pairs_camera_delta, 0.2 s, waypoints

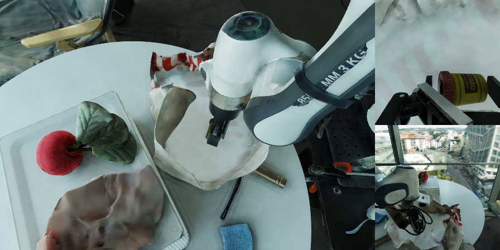R 85 16 660, -1 48 88, -38 81 -45, 74. Camera 621, 0 -46 -89

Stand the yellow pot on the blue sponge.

position x=+1 y=-18 z=-33 rotation rx=-1.6 ry=+3.5 rz=+4.3 grip=-1
